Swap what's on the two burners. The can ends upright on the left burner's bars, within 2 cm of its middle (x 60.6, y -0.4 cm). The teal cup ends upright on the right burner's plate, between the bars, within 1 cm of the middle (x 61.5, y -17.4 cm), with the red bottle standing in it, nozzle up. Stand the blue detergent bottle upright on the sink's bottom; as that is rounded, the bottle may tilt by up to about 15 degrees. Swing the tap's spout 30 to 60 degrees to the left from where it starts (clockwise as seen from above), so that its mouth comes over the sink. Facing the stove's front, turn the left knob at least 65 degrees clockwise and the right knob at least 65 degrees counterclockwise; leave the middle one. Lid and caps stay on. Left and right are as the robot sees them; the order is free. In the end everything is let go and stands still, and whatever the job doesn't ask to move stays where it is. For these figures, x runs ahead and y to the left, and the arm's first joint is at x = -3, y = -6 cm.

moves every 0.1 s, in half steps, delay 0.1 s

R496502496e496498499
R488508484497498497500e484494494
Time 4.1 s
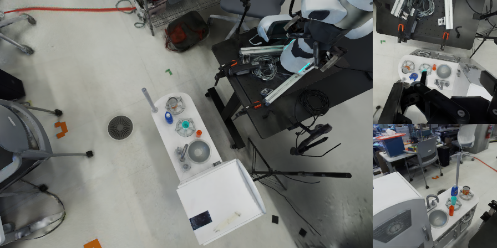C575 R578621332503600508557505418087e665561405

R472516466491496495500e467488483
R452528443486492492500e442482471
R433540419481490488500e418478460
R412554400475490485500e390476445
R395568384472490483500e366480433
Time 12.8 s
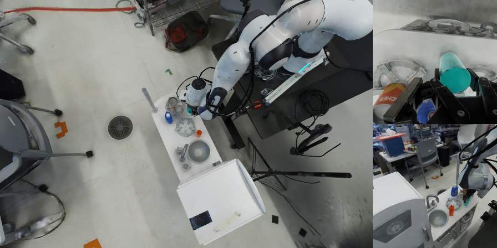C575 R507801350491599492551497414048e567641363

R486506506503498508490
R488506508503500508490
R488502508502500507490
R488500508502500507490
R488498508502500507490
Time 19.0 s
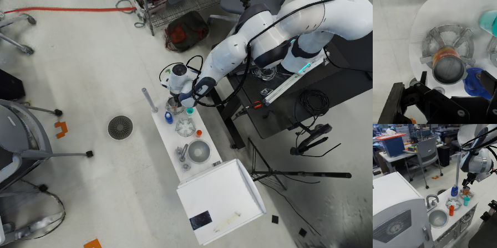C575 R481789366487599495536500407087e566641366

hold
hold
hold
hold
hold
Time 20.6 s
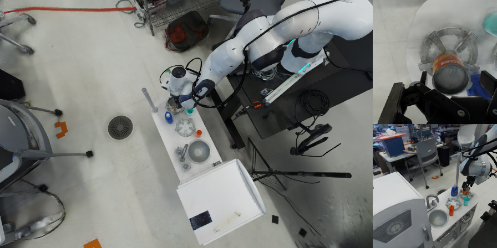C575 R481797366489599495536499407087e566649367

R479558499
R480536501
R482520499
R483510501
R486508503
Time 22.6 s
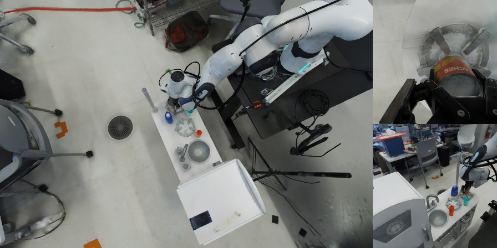C575 R478805366487599495535500406063e567659370

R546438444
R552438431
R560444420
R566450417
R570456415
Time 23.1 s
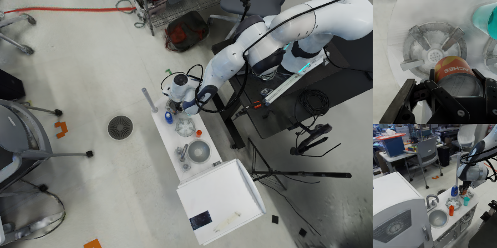C575 R482799356487599494536499407063e567652365

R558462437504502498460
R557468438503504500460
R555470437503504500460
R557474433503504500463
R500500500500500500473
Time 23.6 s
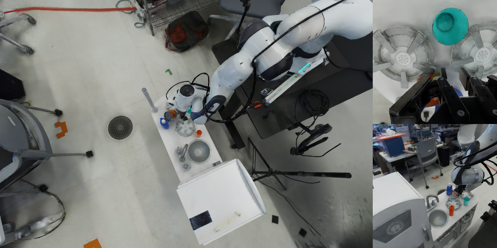C575 R490798341487599494537499407023e571648357

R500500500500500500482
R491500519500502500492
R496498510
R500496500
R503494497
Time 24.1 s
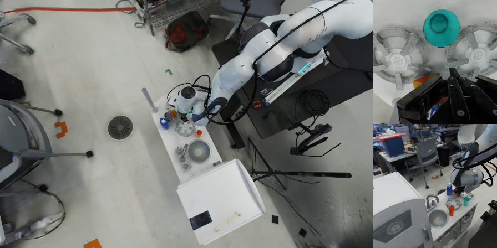C575 R491799340487599494536499407000e571649355

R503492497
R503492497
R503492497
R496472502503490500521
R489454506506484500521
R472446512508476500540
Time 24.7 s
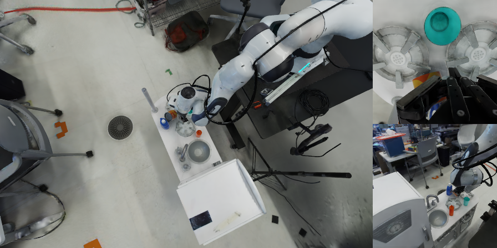C575 R490798340486599494538500408007e571648355

R465448517511472500535
R474460517510476498526
R474476517510476498540
R475488515508478500534
R474496514508480500525
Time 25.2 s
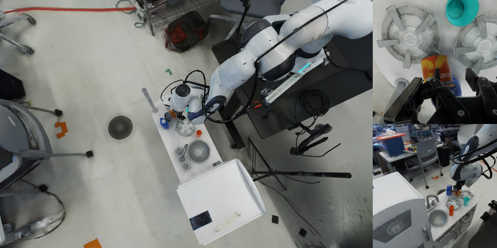C575 R483791342486599497551504414052e571646355

R475500512507482498516
R478504512506486500507
R478508512506486500515
R478512512506486500515
R478514512507484501513
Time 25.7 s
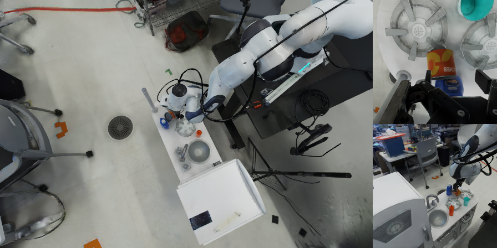C575 R480790343487599499558507419079e571647356

R477514514507484501500
R482512511504488501500
R486510509503492500500
R490508507
R493506507
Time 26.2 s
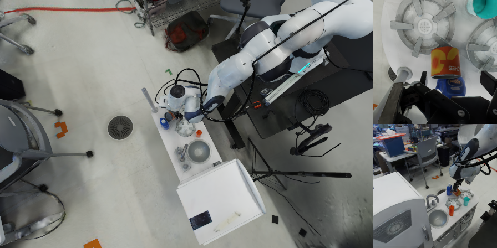C575 R477791343486599500563509423087e571650357

R493504507
R495504509
R496504507
R496504504
hold
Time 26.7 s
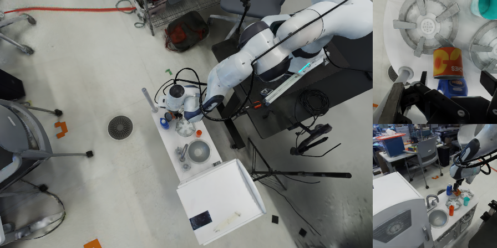C575 R477792344486599501565509424087e571651357

hold
R501500496
R504500496
R503500497
R503500497
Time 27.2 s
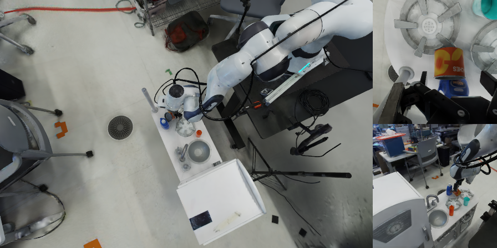C575 R476792345486599501565509425087e570651358

hold
hold
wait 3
R499516501
R496534502499500501500
R492550500
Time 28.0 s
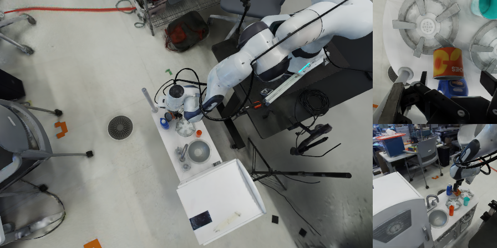C575 R477792344487599500564509424087e571652358

R489562500
R486566501
R483566498
R483552495
R483540495
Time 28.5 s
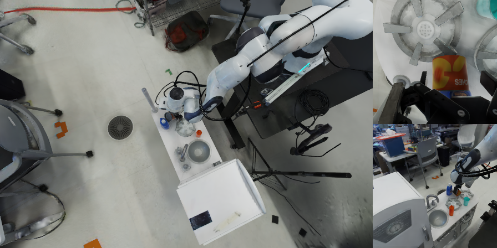C575 R476802345487599500564508424087e571662361

R486524495
R487514496
R489508498
R490506499
R493504502503498503460e499510513
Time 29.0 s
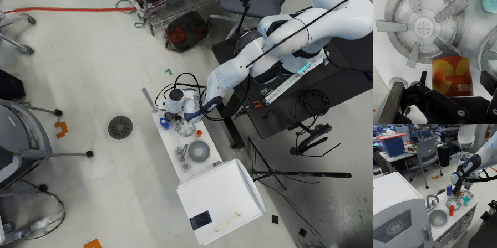C575 R475806344486599499564508423087e573669364

R496504502503498503460e499508510
R497504500501498501460
R494502497499500501460
R497502494499500501460
R500502494499500501460
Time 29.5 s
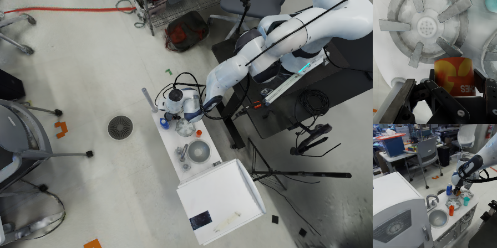C575 R474806345486599500564509424063e573670365

R500504497499498501460
R499502499500500503460
hold
hold
hold
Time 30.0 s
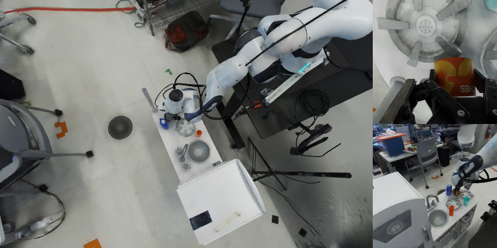C575 R474806344485599500564509424063e573670366

hold
R512462505
R522424512
R540392510499492501490
R557366503499484501490
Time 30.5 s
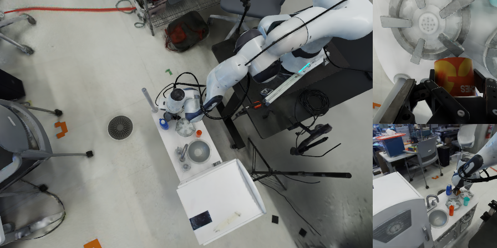C575 R473804345481598499563512423063e572666365

R569374496497476503490
R579392494495472506490
R574426503496478502490
R563452514498486496490
R548468522501492493490
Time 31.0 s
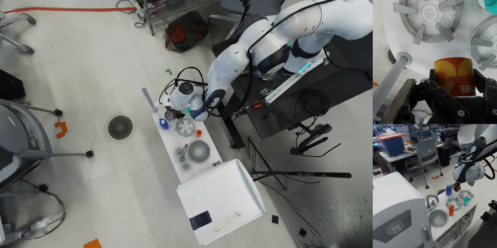C575 R477789341474596493571514431063e567645363

R535474518503496494490
R527478514501496496490
R522480512
R520482510
R519490512
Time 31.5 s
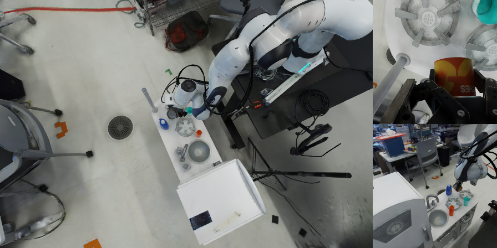C575 R480786343474596493573514433063e567640363

R516498509
R513504507
R506506503
R500506500
R496504499
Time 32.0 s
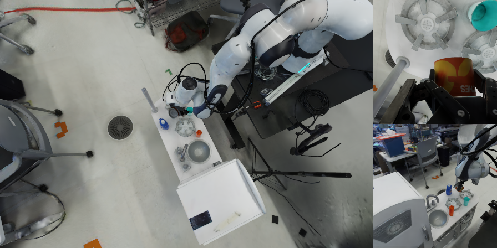C575 R483785344476597493573513433063e567637364

R494502497
R494502497
R494502497
R494502497
R494502497
R494504497
R496504499
R497506500
R500506500
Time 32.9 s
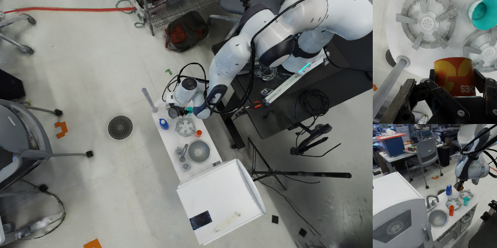C575 R482784344476597493573513433063e567637364

R500506500
R500506500
R500504500
hold
hold
